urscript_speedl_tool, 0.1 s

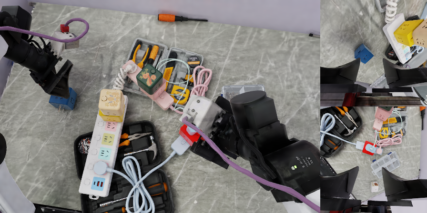R 138 586 119, -35 84 41, 48 -21 85, 75. L -289 672 277, 45 89 -3, 64 -35 -68, 75. Camera 787, 0 95 30, 100 0 0

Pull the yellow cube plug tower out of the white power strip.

speedl(in_tool([0.094, -0.046, 0.050, 0.03, 0.29, 0.00]), a=5) # right
rq_move(48) # right
speedl(in_tool([0.005, 0.010, 0.003, -0.09, 0.15, 0.22]), a=5) # left
rq_move(35) # left
